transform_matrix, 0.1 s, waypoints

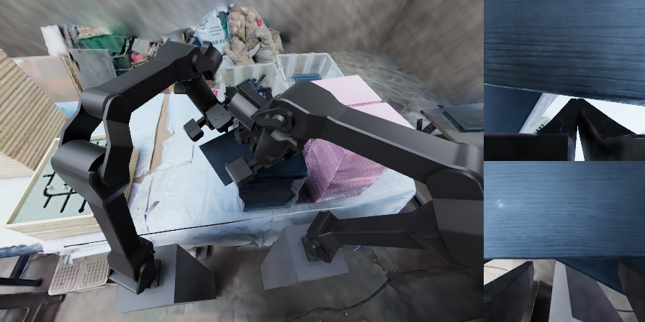R 186 -96 356, 25 7 -97, 42 -91 4, 60. L 343 -17 358, 8 -35 -93, -40 85 -35, 0. Camera -80 -8 766, 58 -9 -81, -14 -99 0
right matrix: 0.875 0.416 0.248 0.186 0.412 -0.908 0.072 -0.096 0.255 0.039 -0.966 0.356; gripper: 0.060
left matrix: -0.914 -0.398 0.078 0.343 -0.399 0.847 -0.352 -0.017 0.074 -0.353 -0.933 0.358; gripper: 0.000

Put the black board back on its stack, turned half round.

right matrix: 0.892 0.363 0.270 0.186 0.357 -0.931 0.072 -0.106 0.277 0.032 -0.960 0.358; gripper: 0.061
left matrix: -0.940 -0.339 0.034 0.337 -0.327 0.869 -0.371 -0.045 0.096 -0.360 -0.928 0.358
